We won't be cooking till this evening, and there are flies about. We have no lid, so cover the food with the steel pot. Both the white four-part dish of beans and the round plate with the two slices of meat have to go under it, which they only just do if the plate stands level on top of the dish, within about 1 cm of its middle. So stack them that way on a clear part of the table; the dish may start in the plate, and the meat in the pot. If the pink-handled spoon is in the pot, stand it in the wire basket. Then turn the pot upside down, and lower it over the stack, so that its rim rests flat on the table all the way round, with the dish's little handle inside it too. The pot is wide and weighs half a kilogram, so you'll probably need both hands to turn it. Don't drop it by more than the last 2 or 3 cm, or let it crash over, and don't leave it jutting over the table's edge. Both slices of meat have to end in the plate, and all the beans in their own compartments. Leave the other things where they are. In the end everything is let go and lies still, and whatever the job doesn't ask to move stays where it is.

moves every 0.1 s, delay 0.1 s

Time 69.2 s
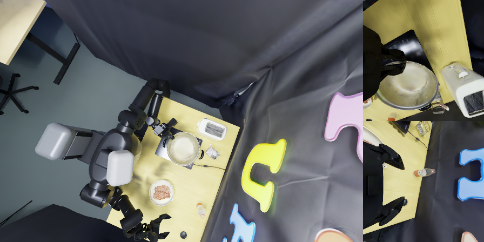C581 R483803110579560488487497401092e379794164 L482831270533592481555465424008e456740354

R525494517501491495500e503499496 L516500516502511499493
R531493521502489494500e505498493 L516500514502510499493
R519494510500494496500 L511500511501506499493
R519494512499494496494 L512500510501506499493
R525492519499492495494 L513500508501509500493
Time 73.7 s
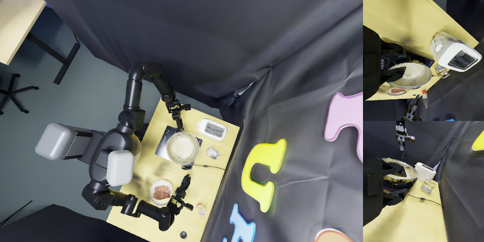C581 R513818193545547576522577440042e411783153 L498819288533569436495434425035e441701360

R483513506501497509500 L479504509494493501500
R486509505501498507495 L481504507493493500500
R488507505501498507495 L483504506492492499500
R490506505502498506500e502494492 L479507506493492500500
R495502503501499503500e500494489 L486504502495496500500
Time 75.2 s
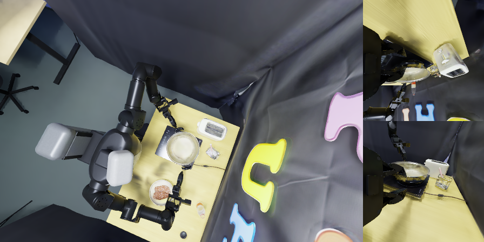C581 R501825198530551580508582444038e411779146 L486826292551553433509419443035e442710362

R499502497
R501500500
R502499500
R501498501
hold
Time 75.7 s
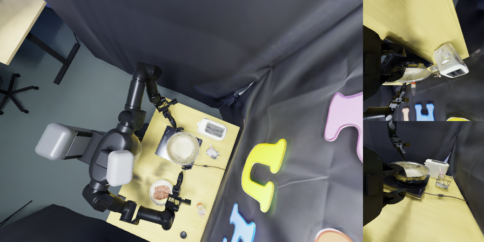C581 R500826197530552580508582443038e412777145 L486826291551553432509418443035e442711362

hold
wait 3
R509504506500497500500 L500504491500498500500
R518507513500494500500 L501508482500495500500
R516509519499494500500 L503510478499495500500
R509510520499496500500 L506510482
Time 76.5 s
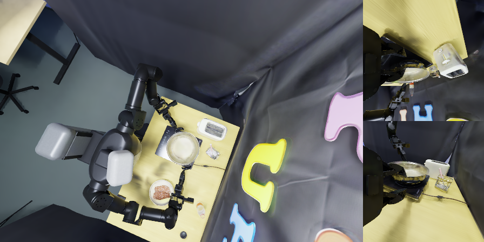C581 R506828201526552581511582444038e417774145 L488828287555552435511418444035e444715362

R504510516e508495501 L507509488
R503508513e505495499 L507507492
R500507504499499501462 L506503495500500500465
R499503502500500501462 L503501498500500500465
R500499501500500500470 L501500500500500500474
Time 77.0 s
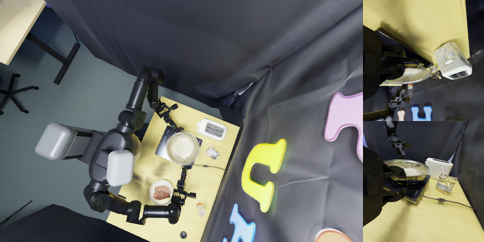C581 R507831207524552582512582445013e421772146 L490831283556552435512418444014e446721362

R500502499499500500487 L500500500500500500487
R500502500499500500487 L500500500501500500487
R499502500499500500487 L500500500501500500486
R499487498 L500486499
R498472497 L499471498
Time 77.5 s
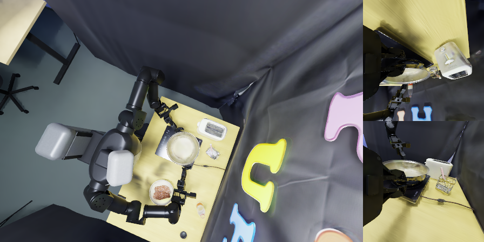C581 R506830206523554581511581443014e421771145 L489830283555553436513418444014e445718362

R498463495502496496490 L503464495500507497490
R495464492502493493490 L506466493500515494490
R491470492501491493490e499479475 L508471493501518492490
R491474494501490493490e499477476 L509475493502518491490
R489480492500489493490 L507477489501518491490
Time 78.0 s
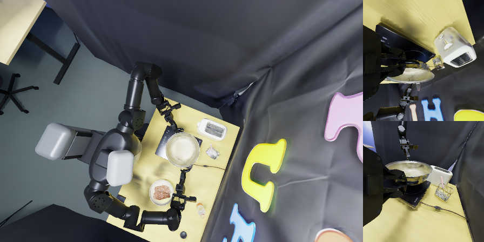C581 R503816202519550585524581447014e419766138 L490816280542551425494419441015e441707362

R489479492500489492490 L506478487501519491490
R488479491501490492490 L504479485501519491490
R488480492501490492490 L505479484500519490490
R493487497501493495490 L503485488499512494490
R498492503501497498490 L503492493499504497490e505497498
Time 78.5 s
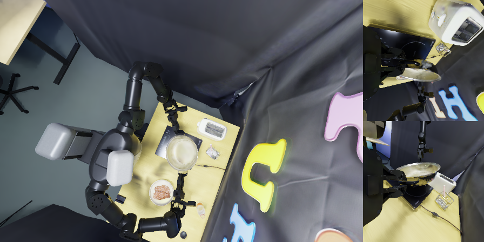C581 R498808196512549587542577451013e418759131 L492808275526549417467423445014e441703361

R499495506 L500496495e504497498
R499495506 L499496495
R499495506 L499495495
R499494506 L499495495
R499495505 L499496495
R499495505 L499496495
R494489500501495496490 L499490489499508496490
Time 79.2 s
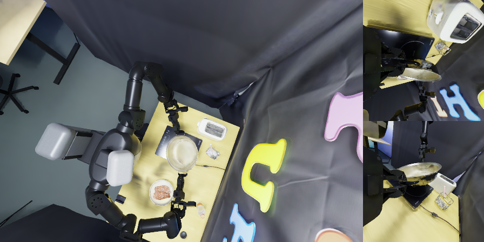C581 R498809196512549586542576451013e417758129 L492808275526549417467424445014e442703360

R489484495501491493490 L499485483500516493490
R487482492501490491490 L501482479500519490490
R486484491500490490490 L501482478499518489490
R485485491500490490490 L500483477499518490490
R485485491500490490490 L500484477500518489490
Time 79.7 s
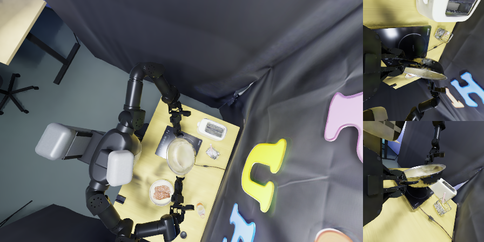C581 R493802190506548587560568458012e412754124 L490803268507549413442431457013e444704360

R485486490500490490490 L500484477499517488490
R484487490499490489490 L499484477499517488490
R484489489498491489490 L498486477499517488490
R484490488499491489490 L499486476498516488490
R484492487499491488490 L497487476498516488490
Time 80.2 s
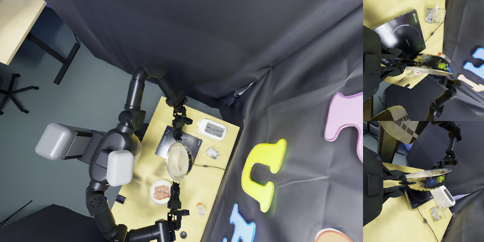C581 R486797182502550587578554467011e404750118 L489798259491551414419446476013e448709360

R483494487498491488490 L497488476498516487490
R483495486498492488490 L496489476498516487490
R484495485498493488490 L495490476498516487490
R484496484498493488490 L494490476497515487490
R485496484498493487490e478500496 L494491476497515487490
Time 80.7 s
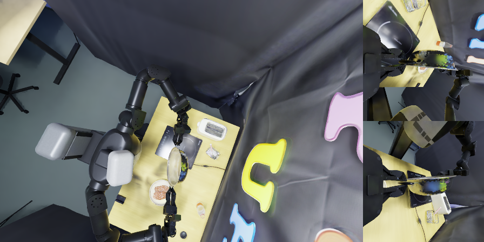C581 R478794174501553585592533478010e394747114 L488796250480554418406467501013e453716359

R485497484498493487490e478500497 L493493476497515487490
R485497484498493487490 L494493476496515487490
R484498484497493487490 L494494476496515487490
R484499484497494487490 L494495476495515487490
R484500483498494487490 L493495476495515487490
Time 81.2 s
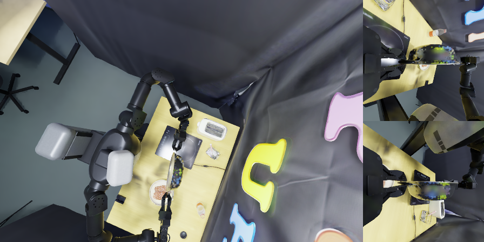C581 R471794165504557582599509489011e383745112 L485795240472558423404490527013e458725356

R485501483498494487490 L493496476495514487490
R485502482497494487490 L494497476495514487490
R485502482496494487490 L493498476495515487490
R485503482496494488490 L493499476495515487490
R485504482496494488490 L493500477495515487490
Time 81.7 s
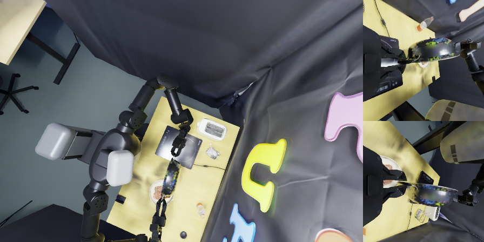C581 R463795156508560580599485502013e375741111 L483796229467561428415515551014e464736350

R485505482496494488490 L493502477495515488490
R485506481495494488490 L492503477496515488490e510528482
R486507481494495488490 L492505478496515488490e509528481
R487507481494495488490 L493504477495514488490
R486508481493495488490 L494506478496514487490
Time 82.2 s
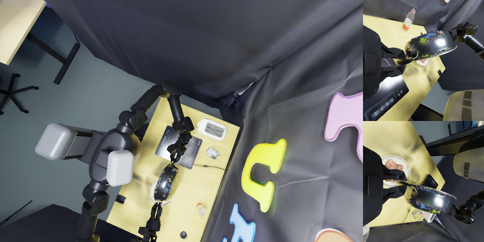C581 R455798148513565575592464516015e370739111 L481798219464565433437536569015e470748341

R486508481493495488490 L493508478497515487490
R485509481493495489490 L493509478497515487490
R486510481492496489490 L494510478497514487490
R486511480491496489490 L494512478497514488490
R485511480491496489490 L494513478497514487490
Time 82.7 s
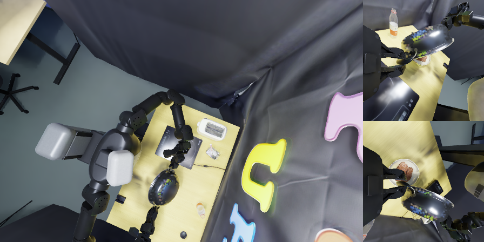C581 R448804139521571567580449530017e366734111 L480803208465571439467551579017e476756330

R486513481491497489490 L495515478497514487490
R485513481491497489490 L495516479497514487490
R485515482490497490490 L496518479496513487490
R485516482489497490490 L497519479496513486490e503514476
R485518484489498489490 L498521480496512486490e502513476
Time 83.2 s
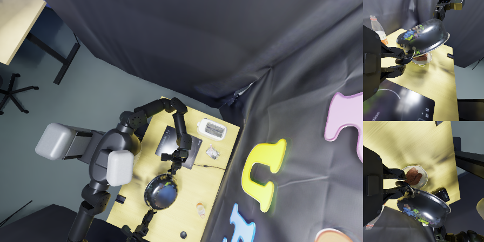C581 R442812130533576556567439543019e361725111 L479812197471576443502560580018e479762318

R483520485489499490490 L499523479495512487490
R481524488489499491490 L499526480495512487490
R481525490490499490490e495469505 L500527481494512486490
R482528493491499490490e497478504 L501529483493512487490
R481529496492500492490 L501530486493511489490
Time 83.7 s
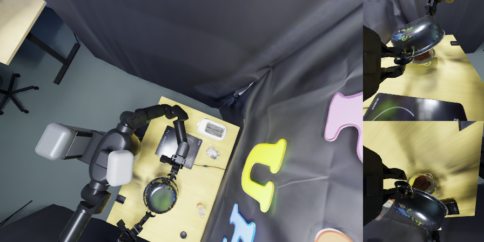C581 R437824122550576541552436556020e356711113 L479824186478576439534564568019e480766308

R486520499495500495490 L501521492496506493490
R490517500 L499518497
R496518498 L499519498
R496519498 L499520499
R497515498 L500517499
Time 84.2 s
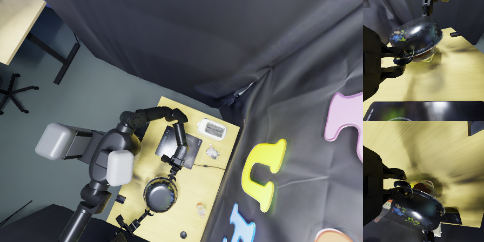C581 R433834121553576538549436559020e356712113 L479833184480576438542564564019e480768304

R498512498 L501514499
R498510499 L501511500
R498507499 L501509500
R498506499 L500508500
R498506499 L500508500
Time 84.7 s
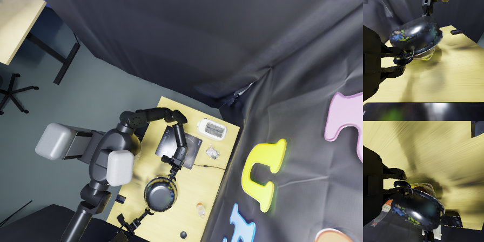C581 R433838120553576538549436559020e356717112 L479838183479576438542564564019e479770302

R498506499 L501508500
R499506499 L501508500
R499505499 L501506501
R499503500 L501504501
L501502501
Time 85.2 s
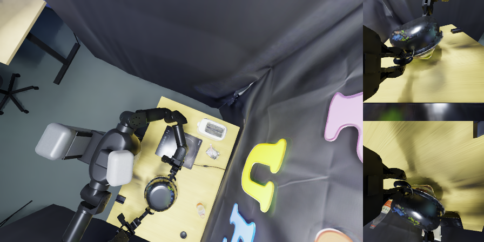C581 R433840120553576538549436559020e356719112 L479840183479576438542564564019e478771302

L501502501
L501502501
L501502501
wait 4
R503508496496500495490 L505509497496500495490
R507517494493500490490 L508517494493500490490
R499524499496500495490 L502523499496500494490
